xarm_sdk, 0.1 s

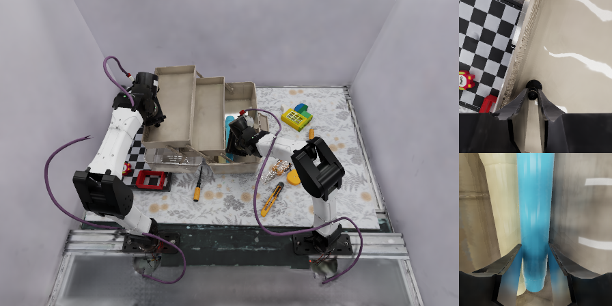R 367 20 44, 54 34 -77, 2 -92 -40, 31. L 378 290 229, 58 22 -78, 37 -93 1, 12. Camera -190 -3 947, 52 3 -86, 1 -100 -2
right.set_servo_cartesian([366.9, 20.4, 43.8, -152.5, -30.2, -13.5])
right.set_gripper_position(290)
left.set_servo_cartesian([377.6, 290.4, 229.4, 179.4, -38.3, 21.9])
left.set_gripper_position(110)

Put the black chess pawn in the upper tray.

right.set_servo_cartesian([363.8, 26.0, 43.1, -149.9, -29.1, -13.8])
right.set_gripper_position(0)
left.set_servo_cartesian([373.6, 292.3, 223.4, 179.5, -38.2, 22.7])
left.set_gripper_position(0)
